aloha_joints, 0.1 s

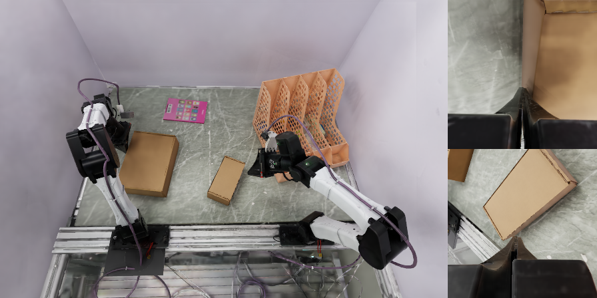R joints 30 62 42 -25 -23 25, 205 -94 143, 38 66 -65, 38 -75 -54, 0. L joints 19 118 92 -63 10 25, 349 407 53, 8 -17 -98, -11 -98 16, 0. Camera -183 45 949, 51 -5 -86, -2 -100 4
[0.334, 2.058, 1.603, -1.092, 0.177, 0.429, 0.00, 0.530, 1.077, 0.728, -0.428, -0.394, 0.437, 0.00]

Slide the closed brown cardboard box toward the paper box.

[0.320, 2.052, 1.603, -1.081, 0.190, 0.406, 0.00, 0.530, 1.077, 0.728, -0.428, -0.394, 0.437, 0.00]
